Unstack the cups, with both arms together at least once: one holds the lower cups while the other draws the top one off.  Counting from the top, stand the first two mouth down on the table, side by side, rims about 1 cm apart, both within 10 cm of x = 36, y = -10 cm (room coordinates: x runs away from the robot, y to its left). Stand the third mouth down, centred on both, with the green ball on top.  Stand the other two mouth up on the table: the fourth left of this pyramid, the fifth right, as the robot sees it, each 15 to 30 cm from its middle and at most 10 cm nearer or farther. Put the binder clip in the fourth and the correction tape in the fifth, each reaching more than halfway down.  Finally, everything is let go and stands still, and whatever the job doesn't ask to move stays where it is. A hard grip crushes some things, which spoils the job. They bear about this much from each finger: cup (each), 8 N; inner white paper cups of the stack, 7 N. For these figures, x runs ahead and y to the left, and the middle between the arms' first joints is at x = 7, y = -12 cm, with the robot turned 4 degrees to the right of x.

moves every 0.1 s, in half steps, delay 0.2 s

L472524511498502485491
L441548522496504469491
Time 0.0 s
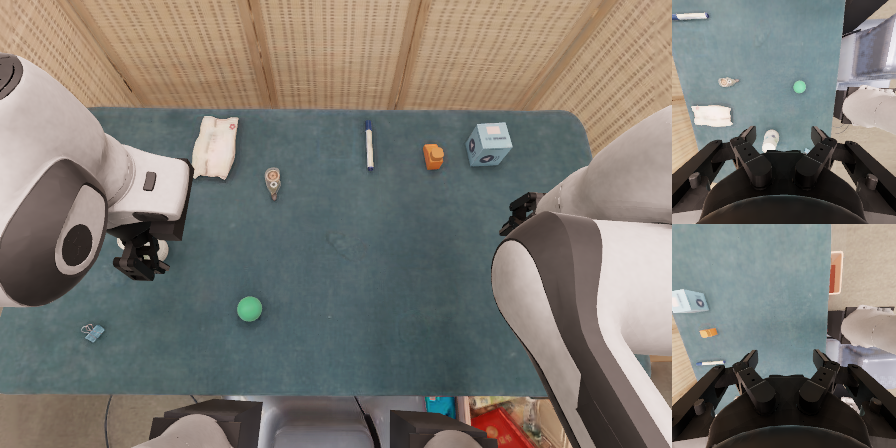C568 R569634288500600501494501400085e561551169 L442635297501600501498501400085e436550179

L410574533493506455494
L410578538492508452500
L412572541494508449500
L408570544496506450500
L411570540494506449500
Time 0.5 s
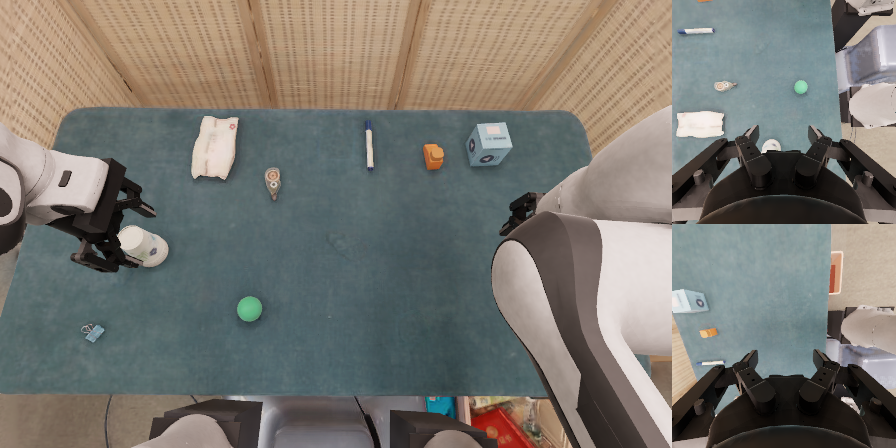C568 R569634288500600501494501400085e561551169 L424650302533594496493498400076e431546199

L409572542494508449500
L410570545495508452500
L409568542497506453500
L426550534499504461500
L442536527499504471500
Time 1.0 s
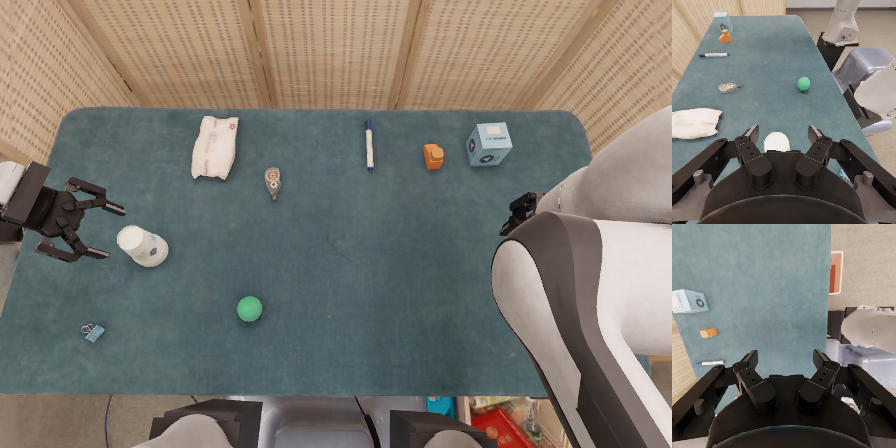C568 R569634288500600501494501400085e561551169 L399672312573567488486498401076e423554249

L477508518501502487500
L495498508
L504496500
hold
hold
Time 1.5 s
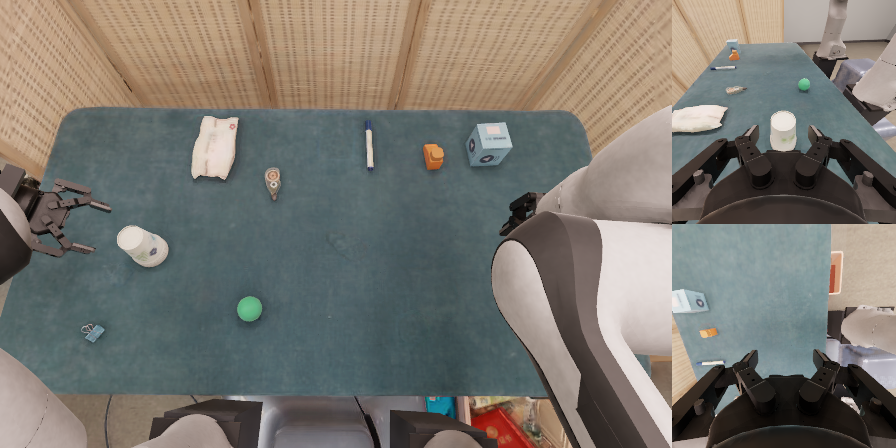C568 R569634288500600501494501400085e561551169 L391676315581557487485500401076e415568267

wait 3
L520514498
L539528494
L559542493
L562542492
L550534492
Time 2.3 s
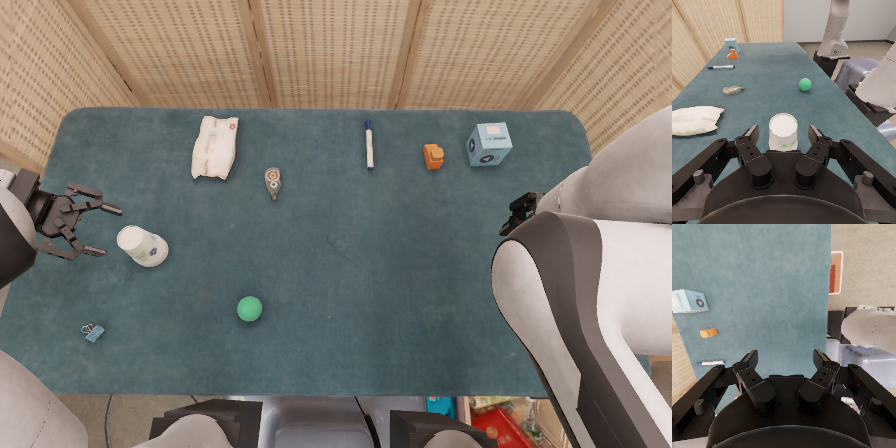C568 R569634288500600501494501400085e561551169 L397680314581557487485499401076e417567267

L539526494
L527518495
L524514496
L513508499
L504500500
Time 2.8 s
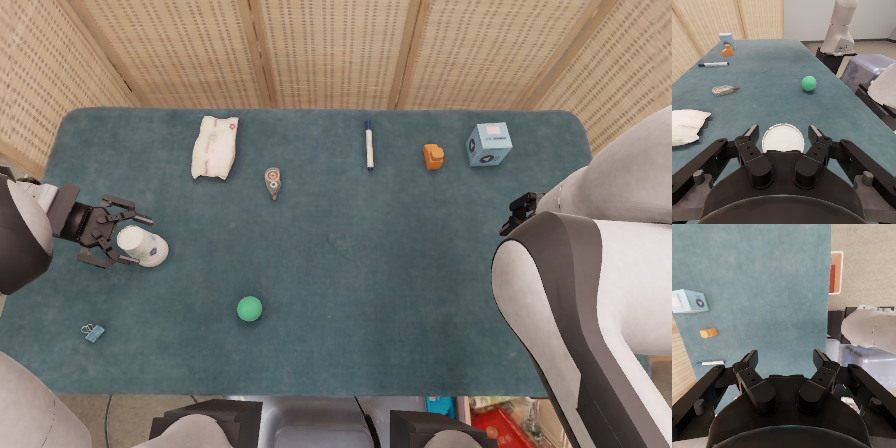C568 R569634288500600501494501400085e561551169 L408688312581557487485499401076e420566267

L499496502
hold
hold
hold
L500498500500500500473
L500498500500500500473
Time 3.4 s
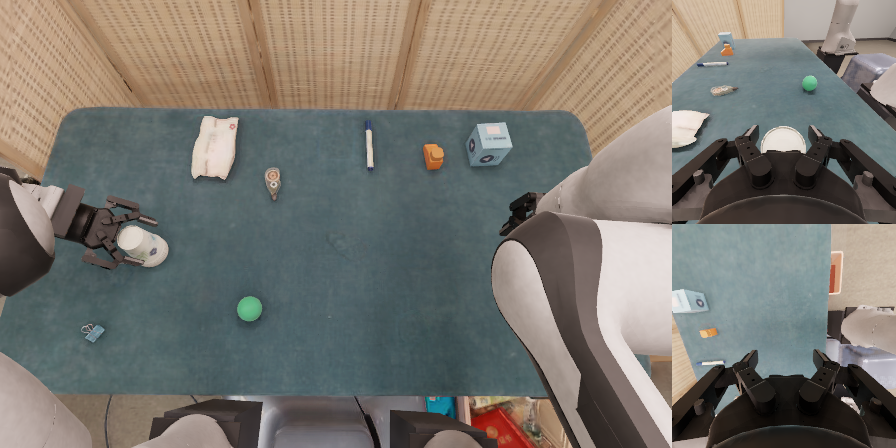C568 R569634288500600501494501400085e561551169 L409689312581557487485499401076e421566267

L500500500500500500476
L500500500500500500486
hold
hold
hold
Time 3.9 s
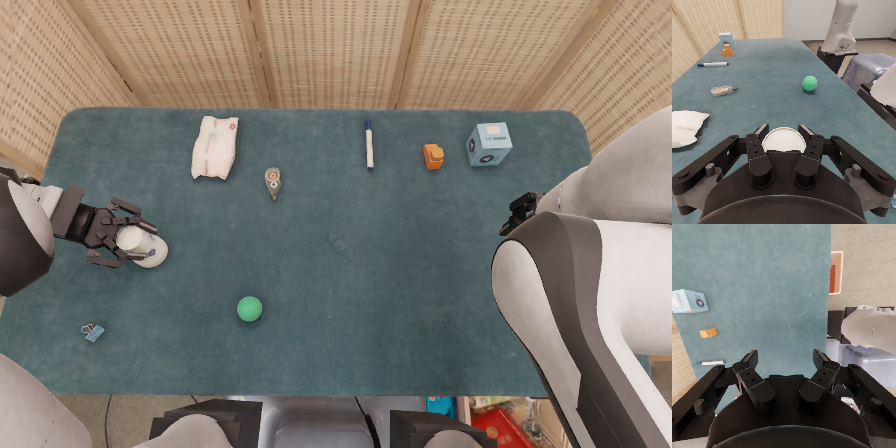C568 R569634288500600501494501400085e561551169 L409689312581557487485500401049e421565266

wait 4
L500494500
L500486500
L500458500
L501436498
L500420496
L500422496
L503440495
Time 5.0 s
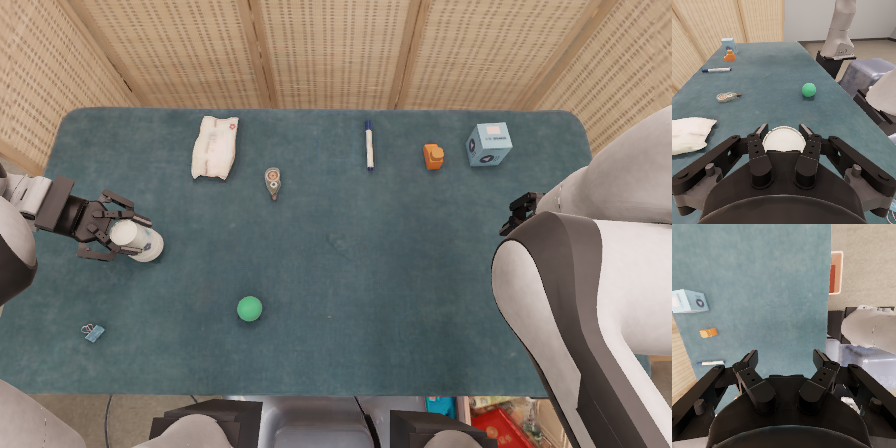C568 R569634288500600501494501400085e561551169 L409679313581557488485500401050e421561262

L502456497
L502480497
L502494497
hold
hold
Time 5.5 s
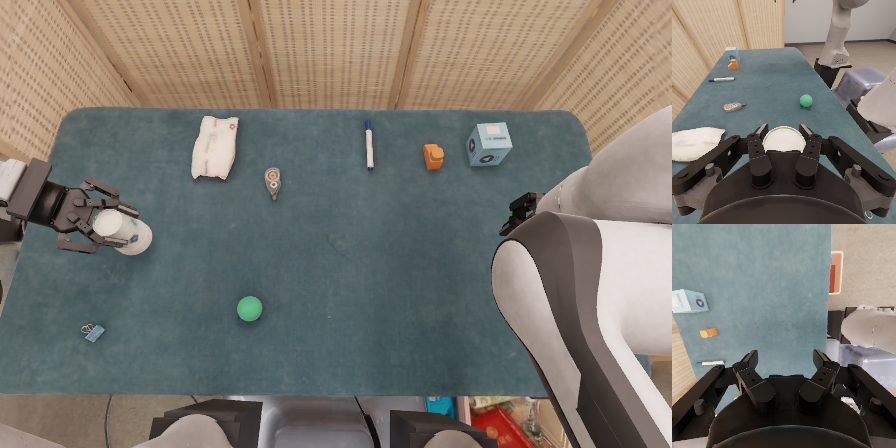C568 R569634288500600501494501400085e561551169 L409668313581557488485500401050e422556254

hold
hold
R498506506501520510500 L533488500498500496500
R496510510502542520500 L567474500498500492500
R495518518499562532500 L602460503499500487500
R493522522495574537500 L610458501499498487500
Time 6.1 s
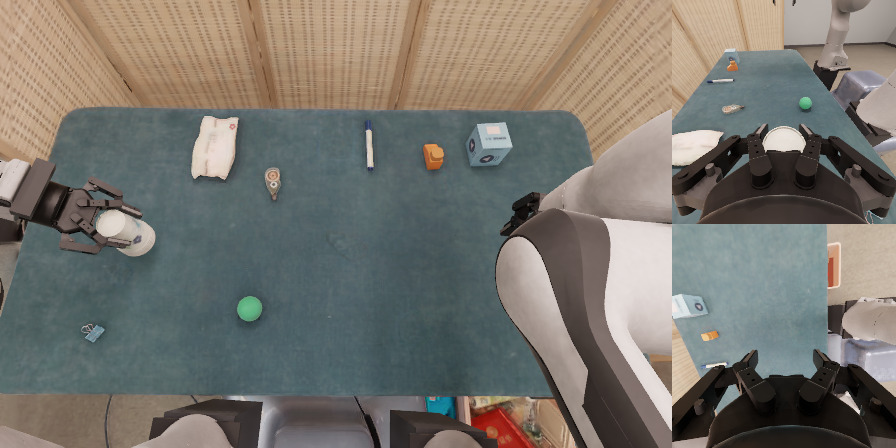C568 R568635288495600501482500402085e561551170 L413666312582555487484499401050e423555253

R491524525489576540500 L615462502499498487500
R491524522483576541500 L615466502498498489500
R489522521476574542500 L609476503498498489500
R492520523473572542500 L605486503500498488500
R491520522468568543500 L602494503500498488500
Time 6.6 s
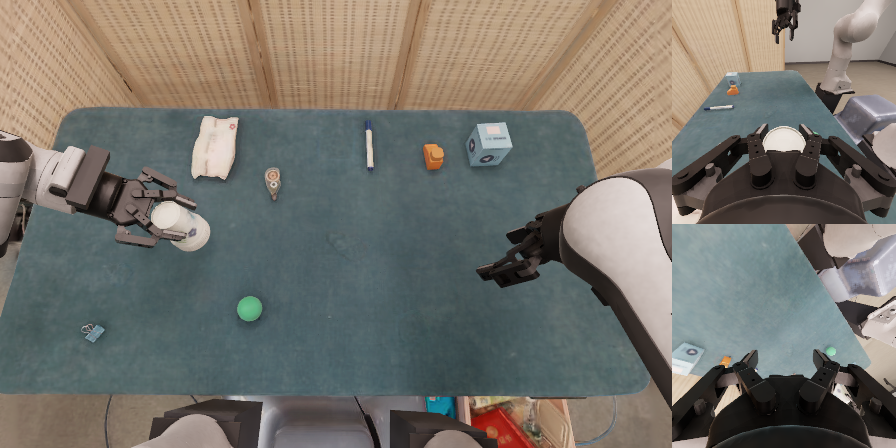C568 R566641293462592506426474438085e561547179 L443656313588545485484499401050e429549243

R489520521464566546500 L605494503498498489500
R489522521457562546500 L606492505498498489500
R488522523454558547500 L604492504499498490500
R486532526450552549500 L604494504499498490500
R483538530450548553500 L604492504498498489500
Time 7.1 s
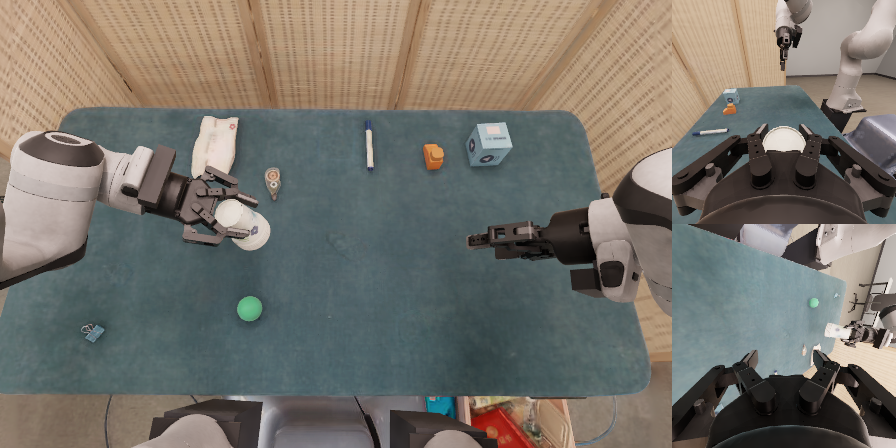C568 R564647298432573511427432507085e565544195 L471654313592535485484499401050e434547240

R481544530444542555500 L604492504499498487500
R481544530441538555500 L604496504500498488500
R479542529439530556500 L604498504499500490500
R480544528438526557500 L604496504498500489500
R480544528436518556500 L603494509499498487500
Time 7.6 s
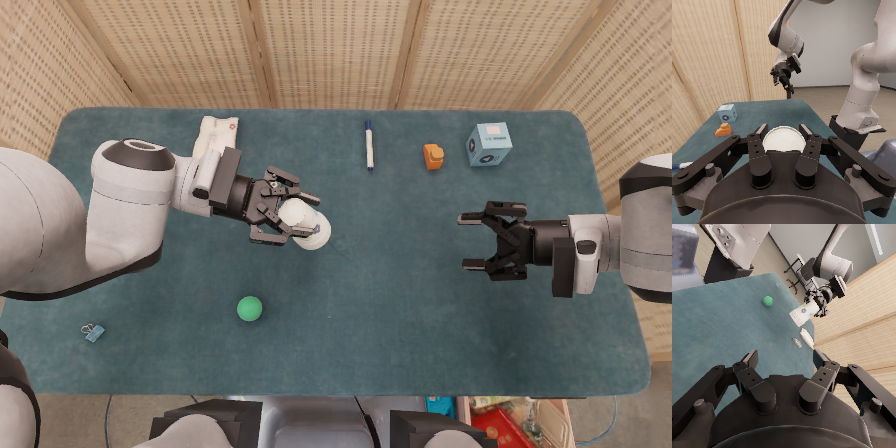C568 R558658304409539514481430568085e574546225 L499652313596525484484499401050e440548241

R480542528434512555500 L603494509499498487500
R482536524441504548500 L606496505499498490500
R486534522449502543500 L604494507499498490500
R491524518461500532500 L586496507499498490500
R493518515472498525500 L567498507498500492500
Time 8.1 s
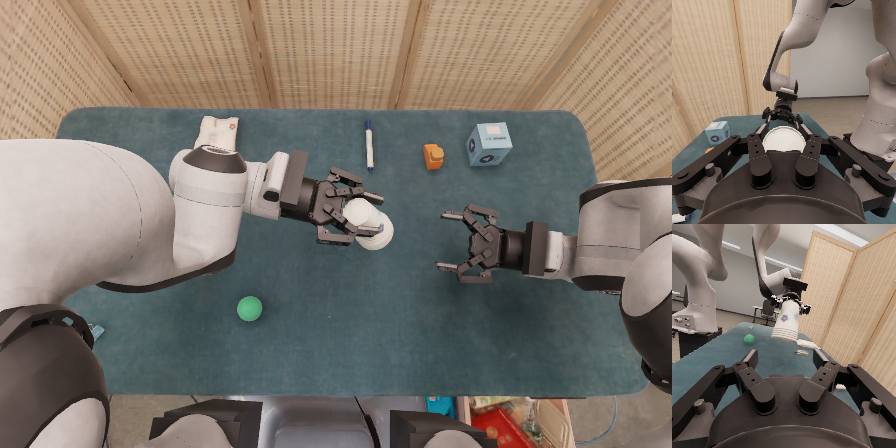C568 R552670310401496515516487598085e583564257 L529650313598514484484499401050e447551246

R496506510486498510500 L531500508
R500500504 L508498505
L498498503
hold
hold
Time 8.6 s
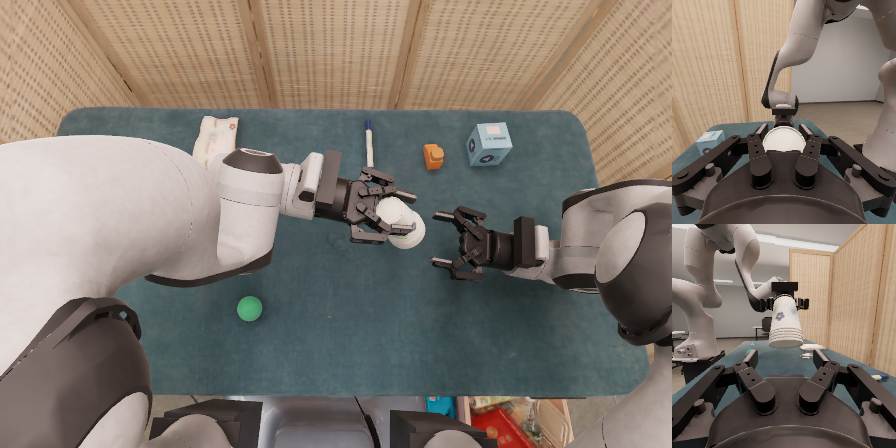C568 R551672312402488516516500599085e586572264 L538650314598511484484499401050e451553249

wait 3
R475496506
R451494509502500501500
R427492515503500502500
R423494517
R438494515504500500500
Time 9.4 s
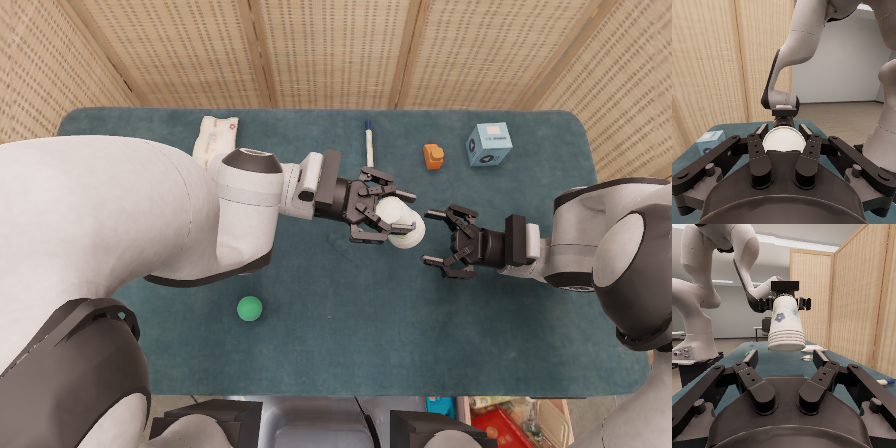C568 R543671313402487515515499599085e584571264 L538650314598510484484499401050e451552249

R453494511
R467496507
R471496505
R483498504
R495498504
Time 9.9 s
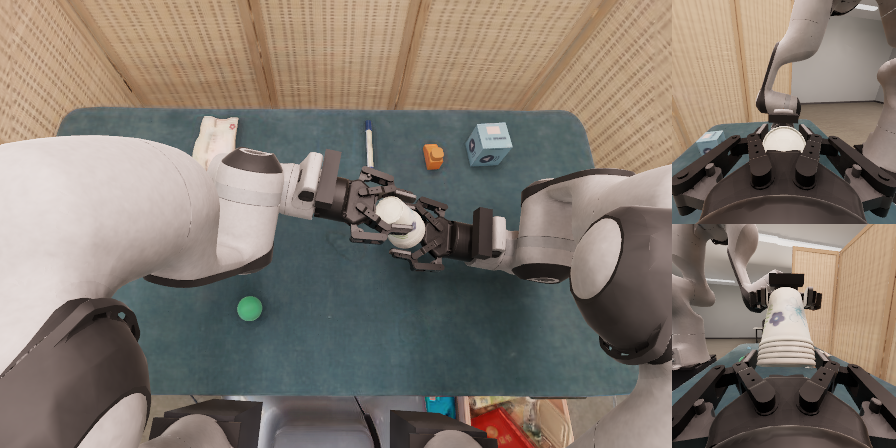C568 R531670315402486514515498599085e579569264 L538650314598510484484499401050e451552249

hold
hold
hold
hold
R499500502499500502482
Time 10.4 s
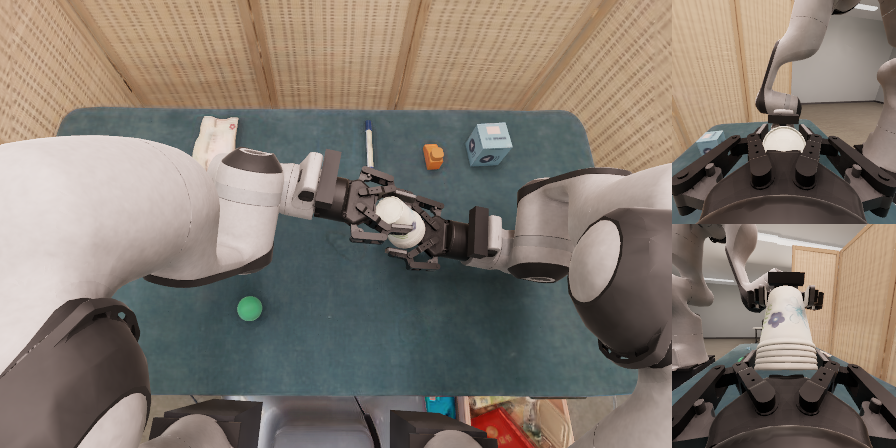C568 R530670316402487515515497599085e578569264 L538650314598510484484499401050e451552249

R500500500499500502482
R500500500500500500486
R500500500500500500495
hold
hold
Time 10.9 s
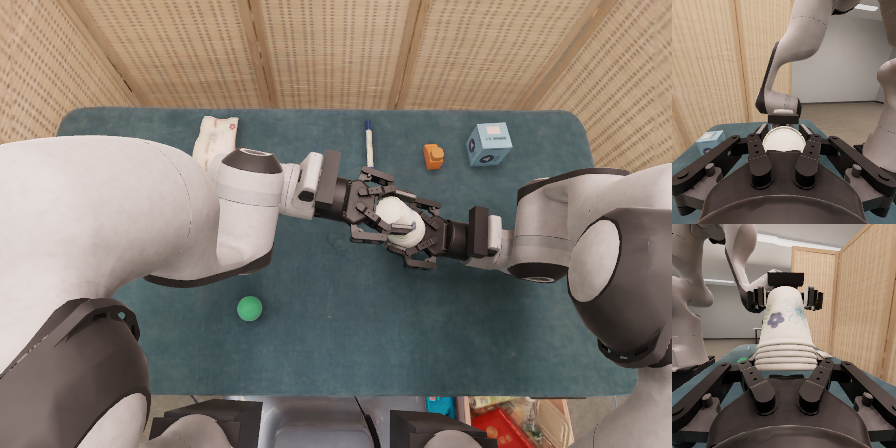C568 R530670316402486515515498599067e578569264 L538650314598510484484499401050e451552249

hold
L496494500
L493488500
L483470501
L476458501
L468446501
L467444500
L468442499
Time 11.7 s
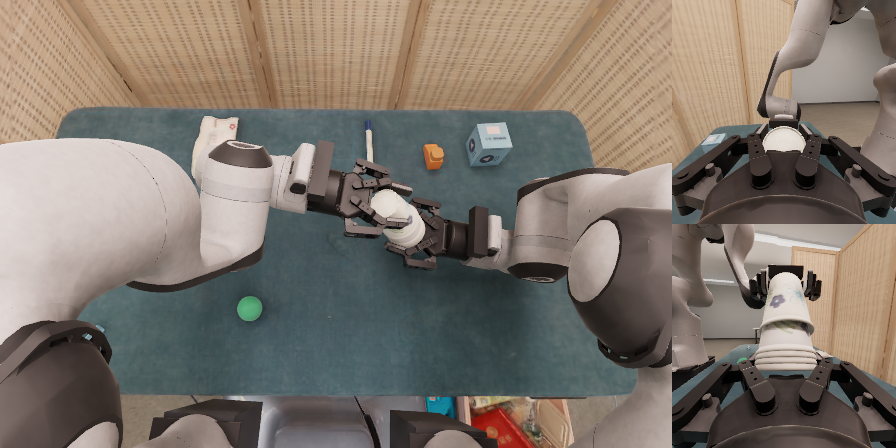C568 R530670316402486515515498599067e578569264 L534643315598510485485499401050e448550244

L468444499
L472454499
L477464499
L488484500
L497496498
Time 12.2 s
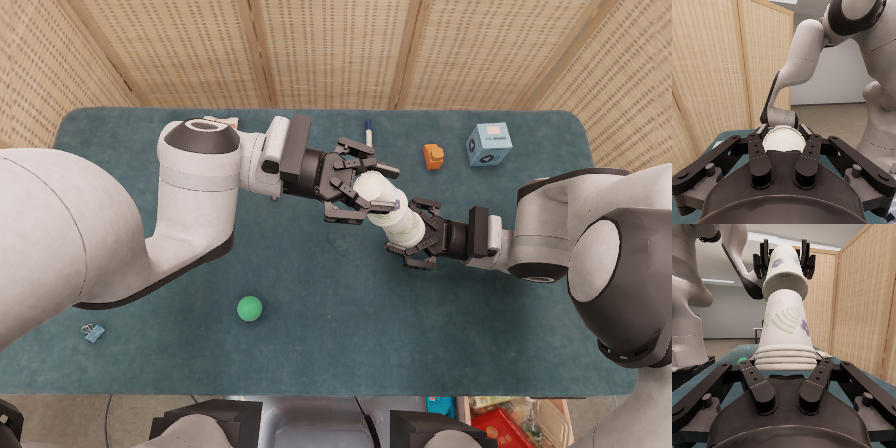C568 R530670316402486515515498599067e578569264 L527629315598510485485499401050e443546235

hold
hold
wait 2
L485502467501500506500
L468502435501500513500
L451522405502500523500
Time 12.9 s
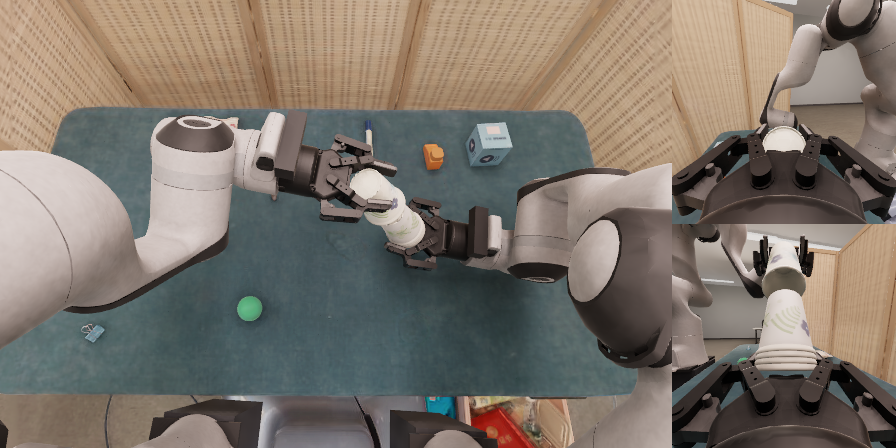C568 R530670316402486515515498599067e578569264 L525627314598511484484499401050e442545231

L450542400502500530500
L470590436502500530500
L488618471503500528500
L500636500503500525500
L502632504501500524500
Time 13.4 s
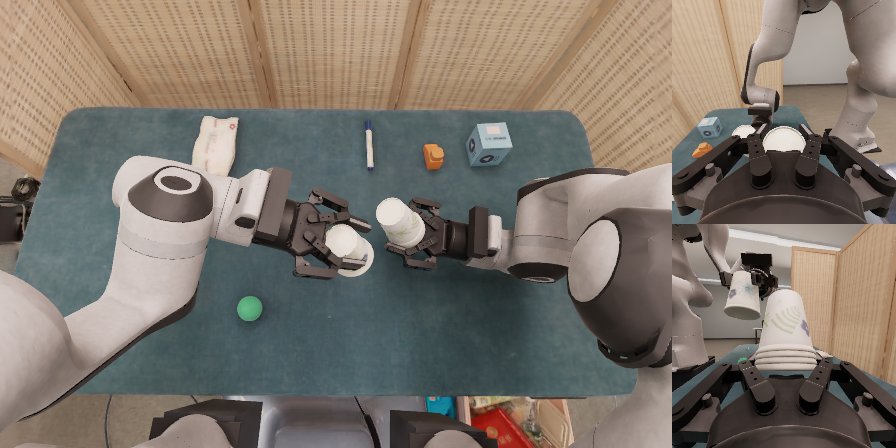C568 R530670316402486515515498599067e578569264 L516644295592535484484498401050e438543217

L501624506502500523500
L502626504504500524500
L502622504504498517500
L505616503502498511500
L501586506
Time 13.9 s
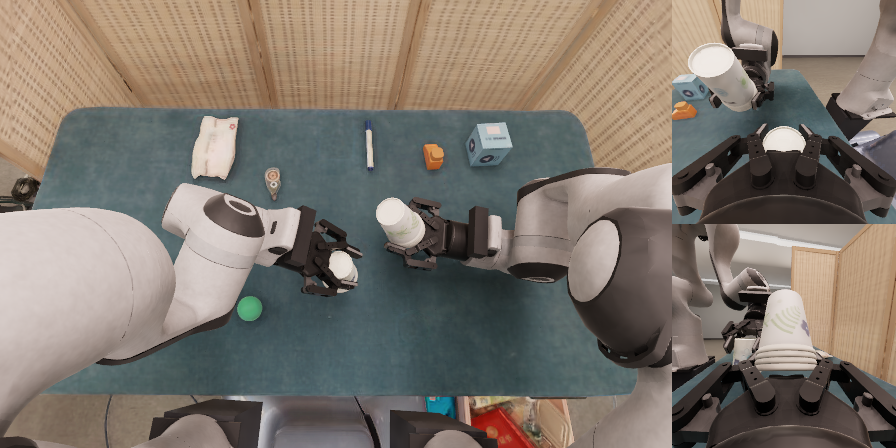C568 R530670316402486515515498599067e578569264 L515679295583554485484496401050e447547237

L503564507
L504532505
L501522503
L501510503
L498506503
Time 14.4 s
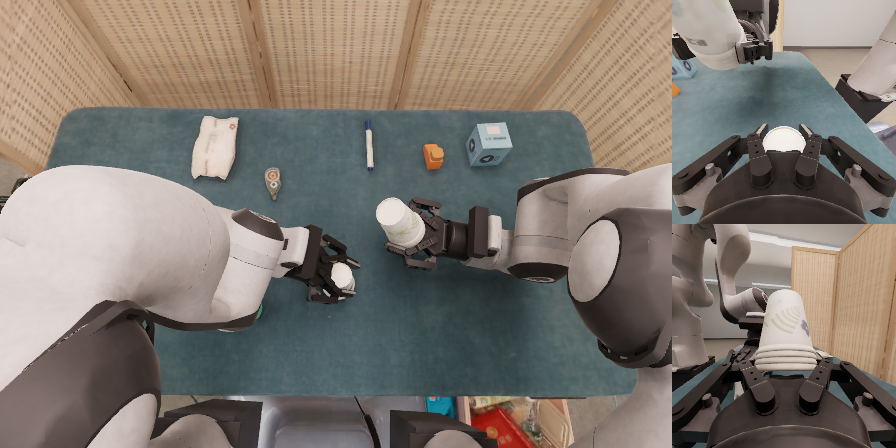C568 R530670316402486515515498599067e578569264 L516694295582556485485496401050e452553251

L498504503
L498504503
L498504503
L498504503
L499504502
L499504502
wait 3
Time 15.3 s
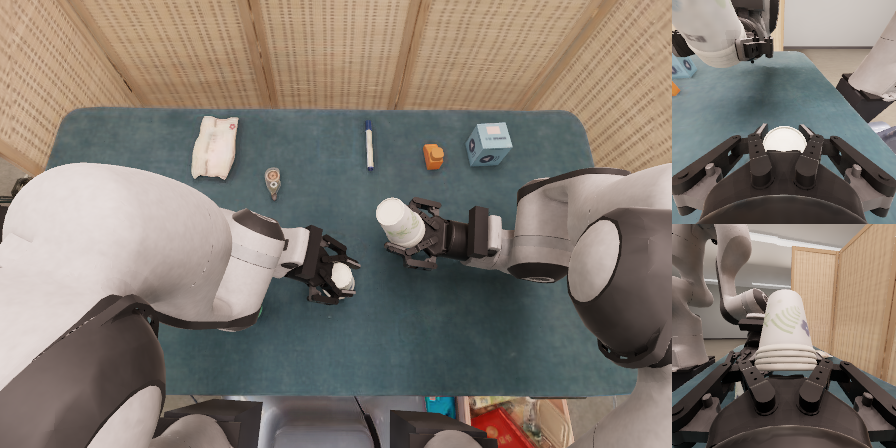C568 R530670316402486515515498599067e578569264 L516694295582556485485496401050e453554251

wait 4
L500500500500500500522
L500500500500500500522
L501450498500500500519
L506396499498502499510
L500364496499502487500
L496374491497502475500
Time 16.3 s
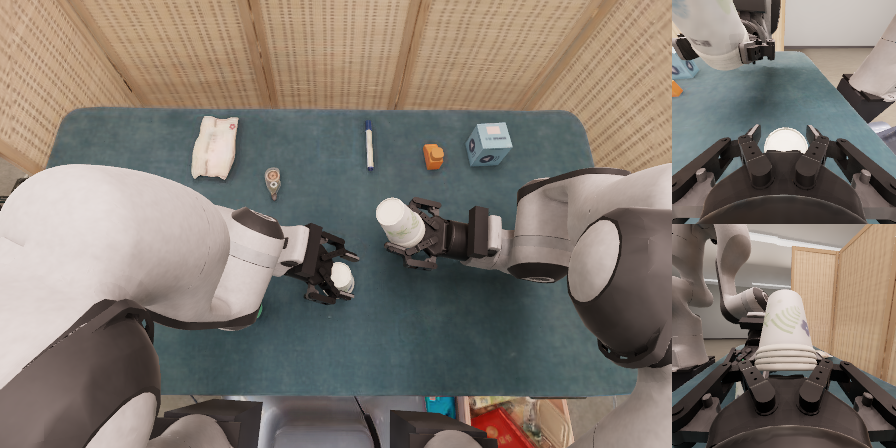C568 R530670316402486515515498599067e578569264 L516689296582556486485497401071e451553249

L494388494497502467500
L499382502498502470500
L511392531497500467500
L516416557499500464500
L526462590499502464500
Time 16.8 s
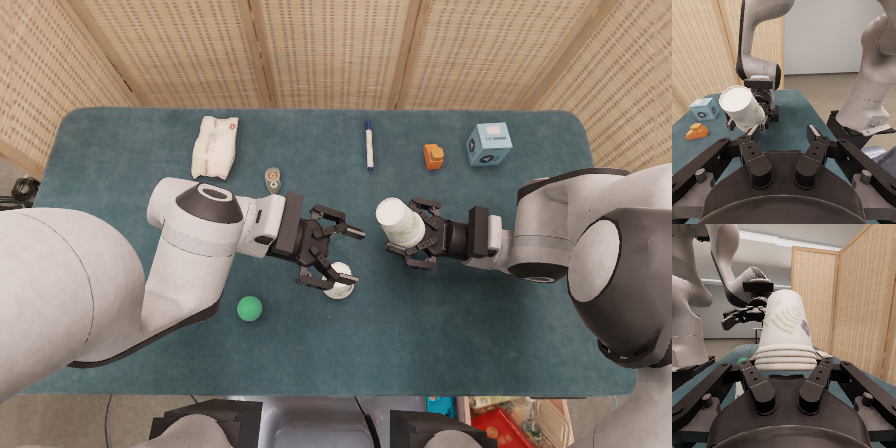C568 R530670316402486515515498599067e578569264 L516657298592535485484500401072e443545232

L535490598499502468500
L559506561497502482500
L576502518499502494500
L577496487
L560498491
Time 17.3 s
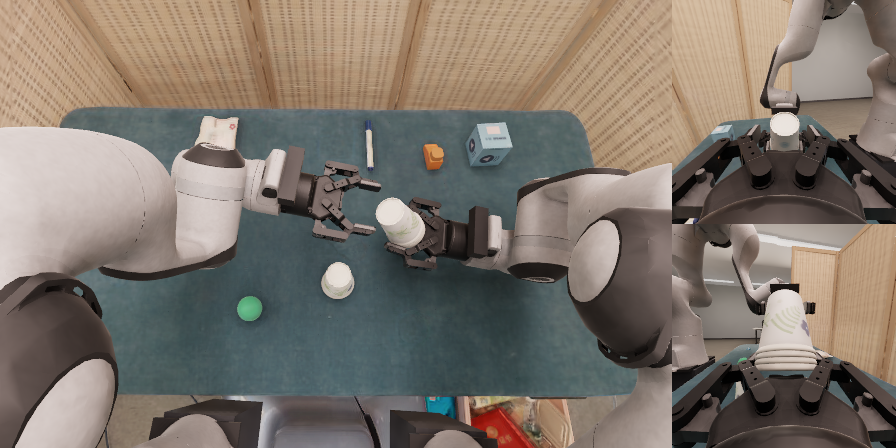C568 R530670316402486515515498599067e578569264 L526651316598511485484503401072e446552250

L532500494
L525500494
L515498495
L507496497
hold
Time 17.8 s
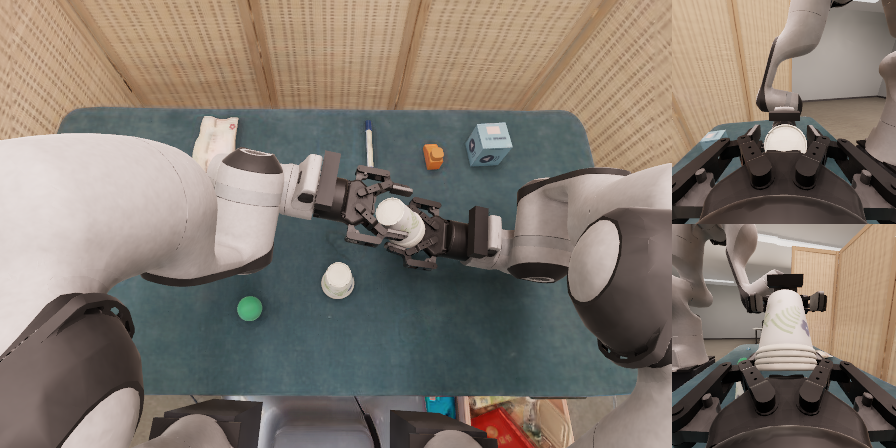C568 R530670316402486515515498599067e578569264 L538651315598512485485503401072e450553250

L501496498
L502496497
L502496497
L501496498
hold
hold
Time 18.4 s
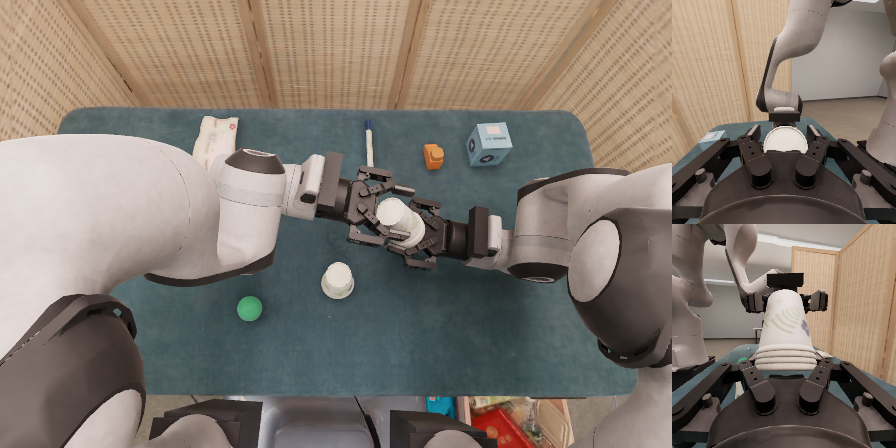C568 R530670316402486515515498599067e578569264 L538651315598512485484503401072e450553250

hold
hold
L500500496
L502502494
L502502497
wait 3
L500500500501498498476
L500500500501498498476
L500502500500500500479
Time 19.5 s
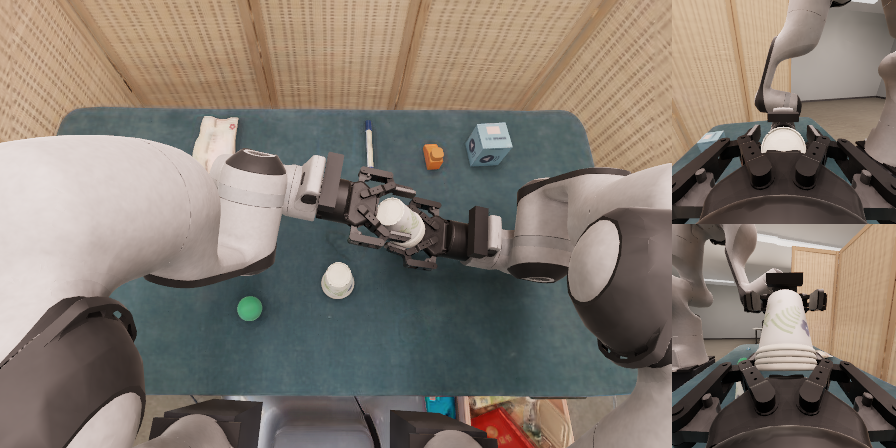C568 R530670316402486515515498599067e578569264 L539651314598512485484503401068e450553250

L500500500500500500489
hold
hold
hold
hold
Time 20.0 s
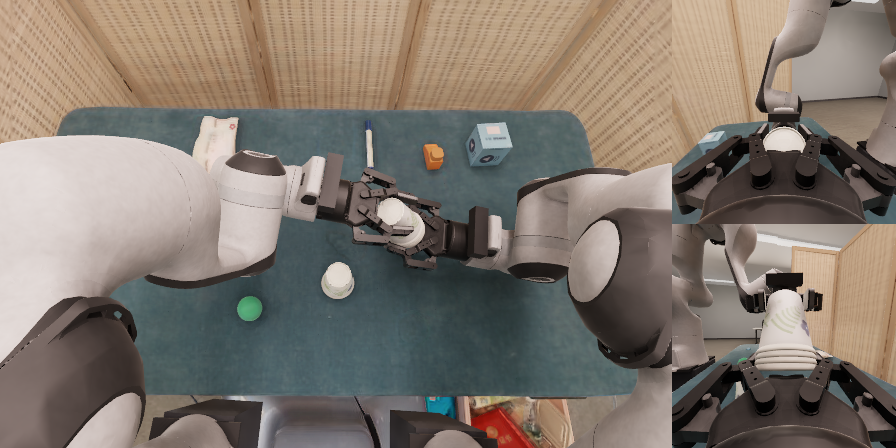C568 R530670316402486515515498599067e578569264 L539651314598512485485503401048e450553250

hold
R500500500502500501510
R500500500502500501510
R500506500500500500507
R502510501
R502508501
R502504501
hold
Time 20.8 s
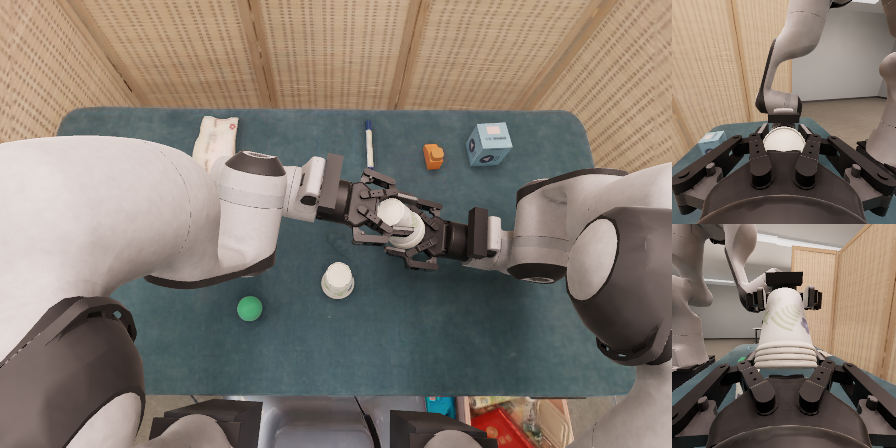C568 R530671316402486515515498599077e578569264 L539651314598512485485503401048e450553250

hold
R500502500500500500490
R500502500500500500490
R500500500500500500493
hold
hold
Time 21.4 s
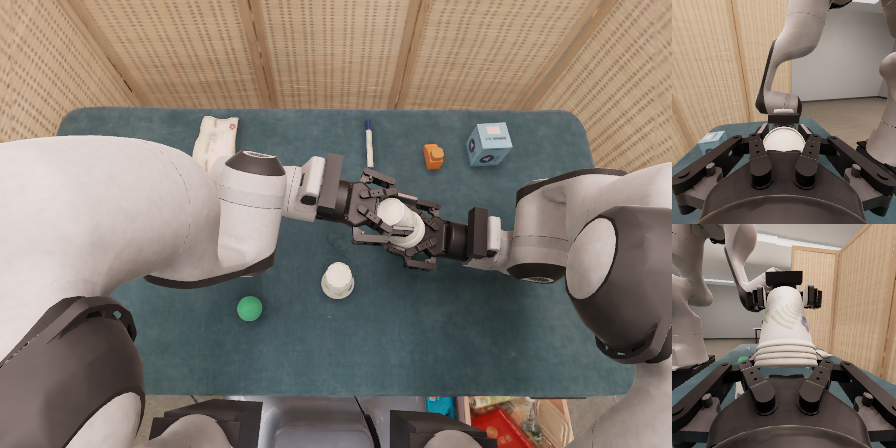C568 R530671316402486515515498599067e578570264 L539651314598512485485503401048e450552249

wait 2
L497494501
L494488501
L483470501
L474456500
L468446499
L468444499
L468444499
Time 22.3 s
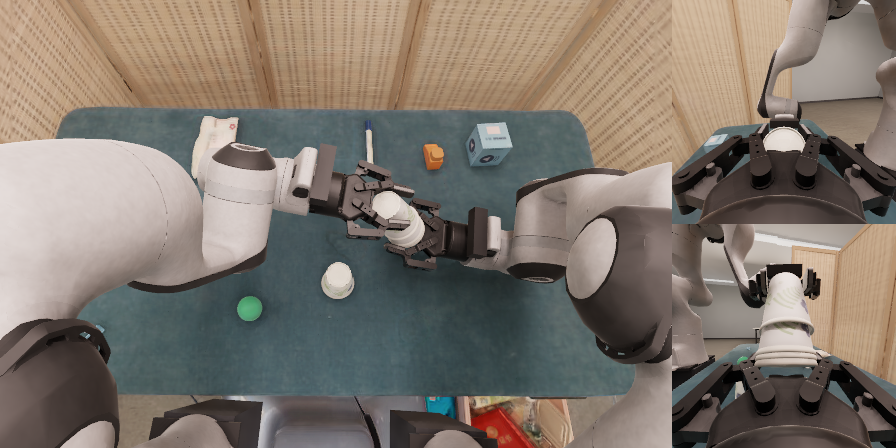C568 R530671316402486515515498599067e578570264 L535644315598511485485503401048e448550245

L465444499
L472454499
L478464498
L489484498
L495496497
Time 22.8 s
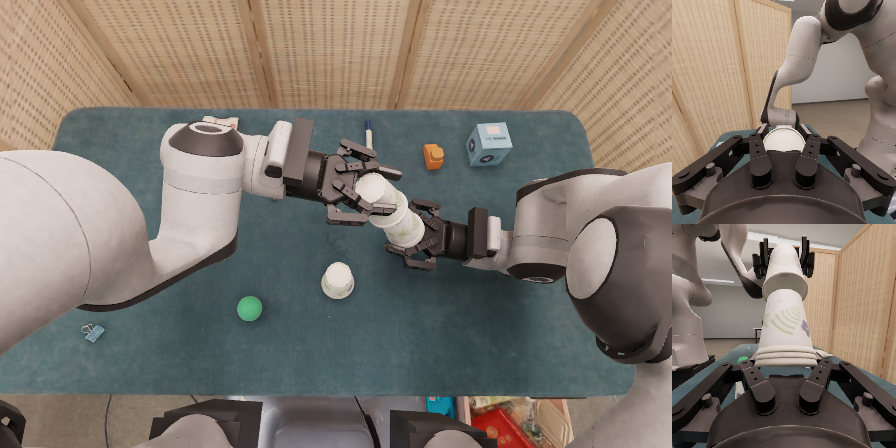C568 R530671316402486515515498599067e578570264 L528630315598511485485503401048e443546235

L498504499
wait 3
L471508482500500507500
L441514463501500513500
L410516441501500517500
L401516432502500520500
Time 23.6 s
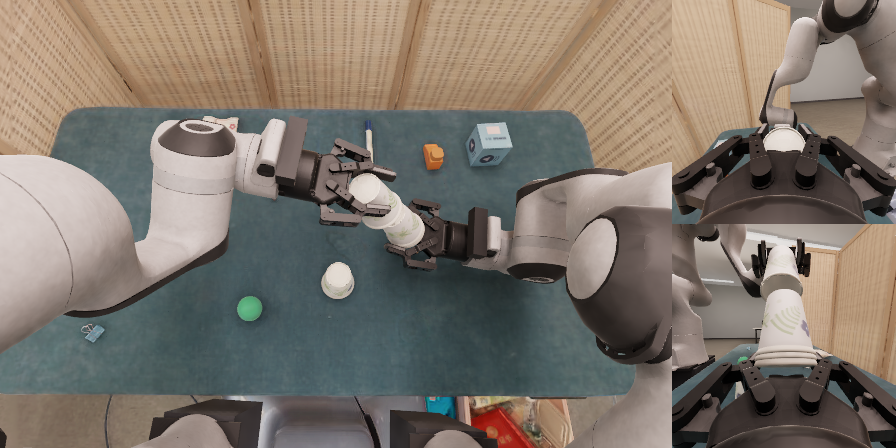C568 R530671316402486515515498599067e578569264 L523630313598515485484503401048e442545231

L402532433502500523500
L405542437501498524500
L435578454501500524500
L461602473501500524500
L489624491502500523500
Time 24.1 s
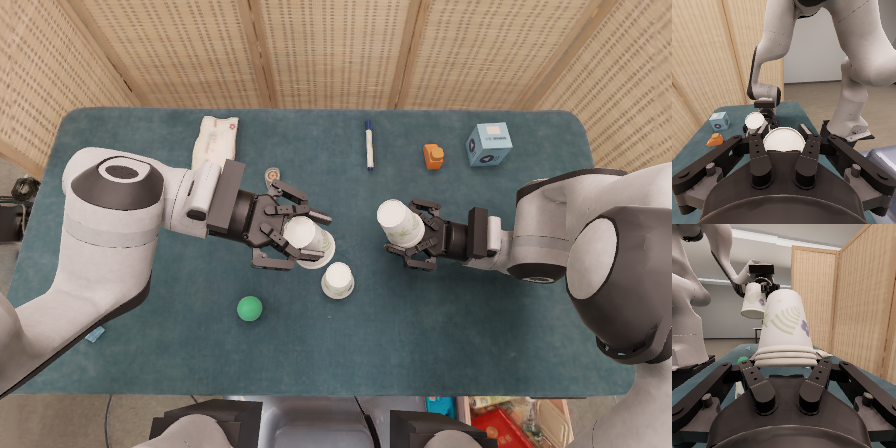C568 R530671316402486515515498599067e578569264 L499639297593534486484501401048e436543215

L498624499503500521500
L502622504502498520500
L504622505502498520500
L504614505503500514500
L504606505502500508500
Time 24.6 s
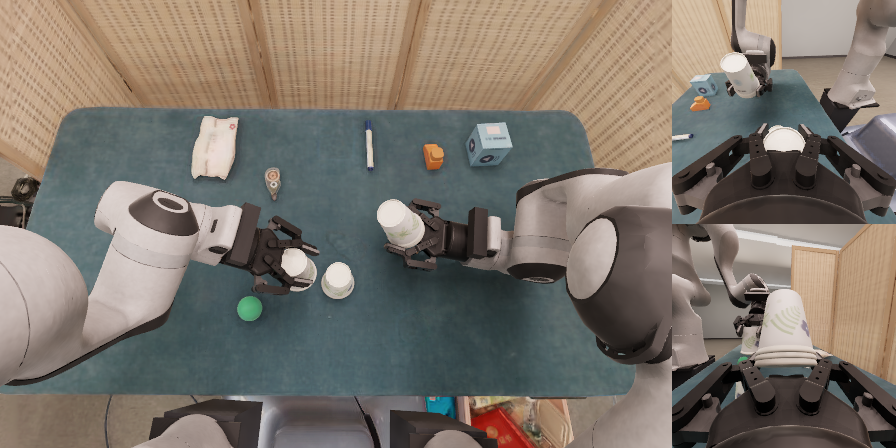C568 R530671316402486515515498599067e578569264 L495670294584552486484499401048e439544228

L501580506
L501558506
L502530504
L501522503
L502512501
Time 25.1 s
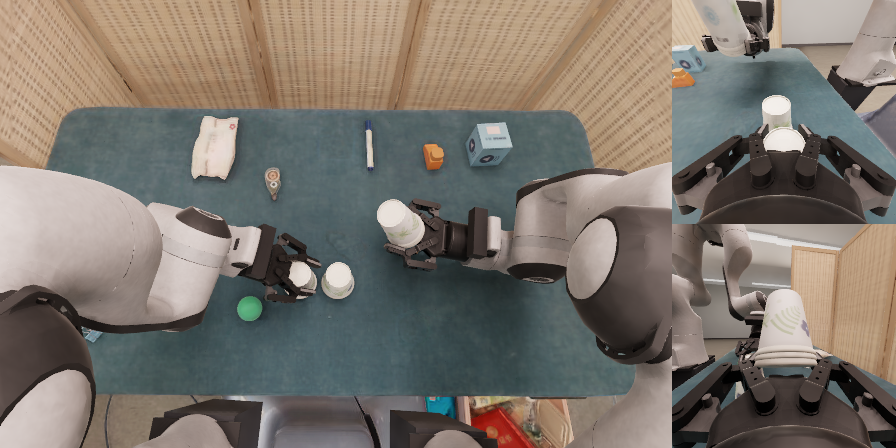C568 R530671316402486515515498599067e578569264 L495693295581557486484499401048e444551248

L502504501
hold
hold
hold
L502502501502498501524
L500502500502498501524
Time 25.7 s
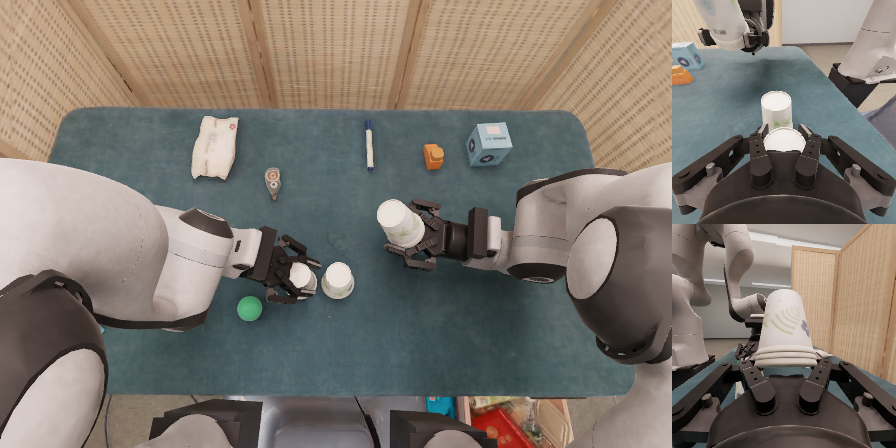C568 R530671316402486515515498599067e578569264 L495694295581557486484499401048e444552249

L500452500500500500521
L500402500500500500512
L497368501499500490500
L495378492498500480500
L499392497495502473500
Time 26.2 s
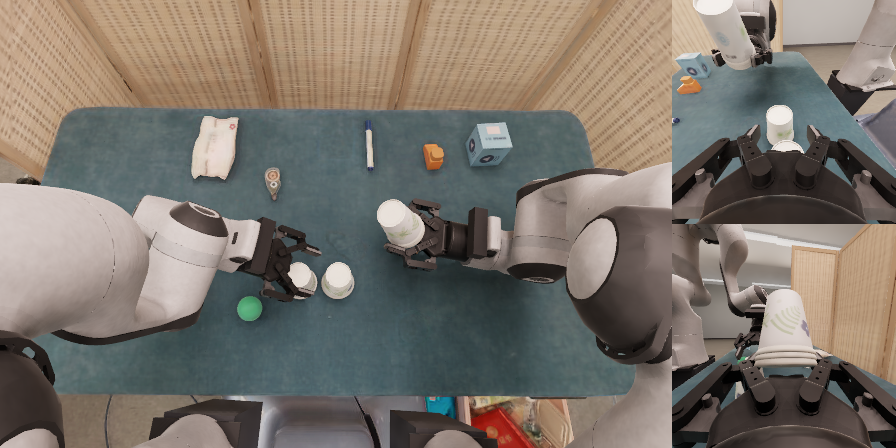C568 R530671316402486515515498599067e578569264 L496681296582556487485500401072e442547240

L506388506497502475500
L538402529498502473500
L559426549498500470500
L583470567497500472500
L591494574497502475500
